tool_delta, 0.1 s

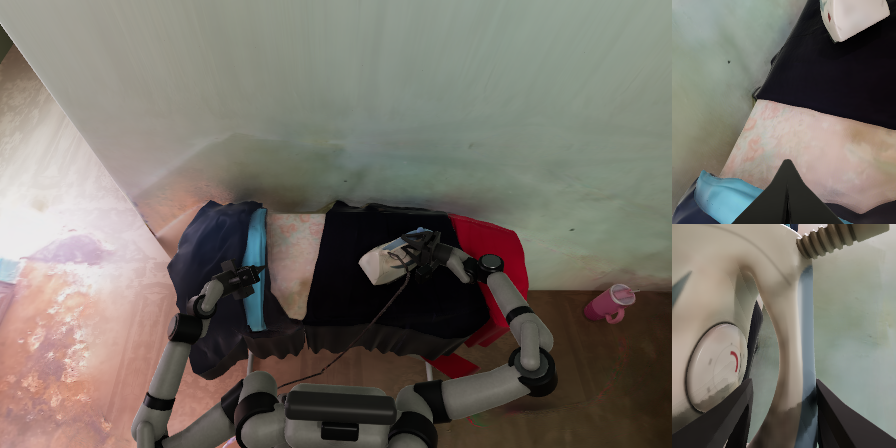R 226 1015 565, -86 23 46, -12 -96 27, 37. L -170 989 468, 71 39 59, 38 50 -78, 0. Camera 1146, 2 85 52, 100 -3 0

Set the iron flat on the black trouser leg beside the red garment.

R499501500498501499463 L500500500500500500500
